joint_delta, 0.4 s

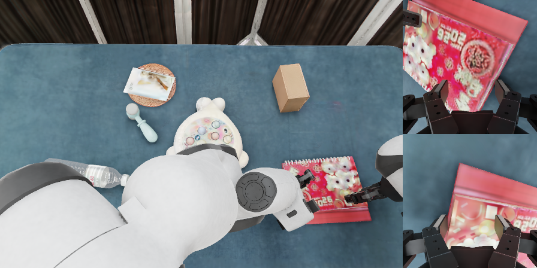R joints -34 17 4 -143 21 149 64, 381 -440 25, -3 26 -97, -37 89 25, 60. L joints -35 38 -10 -126 30 195 33, 393 -264 33, 21 -50 -84, -44 72 -54, 60. Camera 228 -3 815, 37 0 -93, 4 -100 2

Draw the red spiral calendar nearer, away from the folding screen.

R498439498401537534490501 L498479500453525516510501
